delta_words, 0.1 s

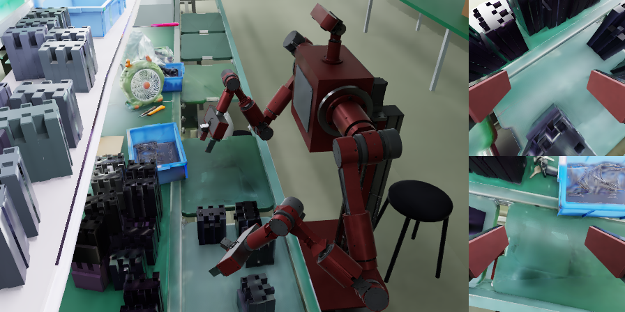R -122 958 1494, -40 91 -13, -29 1 96, 92. L -37 983 866, -54 79 28, 50 3 87, 91. Camera 1171, 0 56 83, 100 0 0

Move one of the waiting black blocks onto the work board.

R right 4 down 1 away 68 ccw 3 tipleft 2 L right 40 near 25 tipnear 5 cw 18 tipright 6
